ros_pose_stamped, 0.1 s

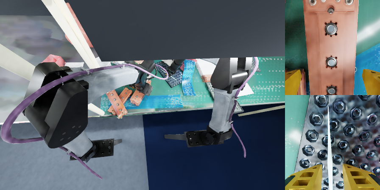R 468 -204 23, 10 9 -99, 68 -73 0, 23. L 317 31 67, 23 -14 -96, -54 -84 -1, 81. Camera 44 71 557, 42 -8 -90, -8 -100 5
right_pose: {position: {x: 0.4684, y: -0.2040, z: 0.0234}, orientation: {x: -0.928, y: -0.366, z: -0.063, w: 0.025}}
right_gripper: {position: 0.0234}
left_pose: {position: {x: 0.3174, y: 0.0311, z: 0.0665}, orientation: {x: 0.952, y: -0.277, z: 0.128, w: 0.034}}
left_gripper: {position: 0.0806}

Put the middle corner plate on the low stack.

right_pose: {position: {x: 0.4642, y: -0.2047, z: 0.0333}, orientation: {x: -0.929, y: -0.366, z: -0.053, w: 0.027}}
right_gripper: {position: 0.0245}
left_pose: {position: {x: 0.3169, y: 0.0320, z: 0.0785}, orientation: {x: 0.952, y: -0.278, z: 0.127, w: 0.034}}
left_gripper: {position: 0.0817}
